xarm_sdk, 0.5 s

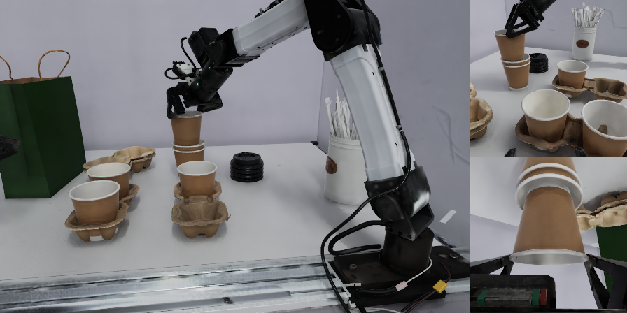R 468 -71 185, 63 44 -64, -57 82 0, 88. L 248 252 168, 32 -95 -4, -95 -32 1, 36. Camera -395 -84 339, 94 -13 -31, -13 -99 0
right.set_servo_cartesian([468.4, -71.0, 184.8, -179.8, 50.2, -144.9])
right.set_gripper_position(811)
left.set_servo_cartesian([247.8, 252.2, 167.7, 171.9, -87.6, -63.2])
left.set_gripper_position(331)

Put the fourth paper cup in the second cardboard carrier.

right.set_servo_cartesian([426.4, -79.1, 243.7, -179.7, 50.7, -141.5])
right.set_gripper_position(780)
left.set_servo_cartesian([247.7, 252.0, 167.6, 171.9, -87.6, -63.1])
left.set_gripper_position(330)
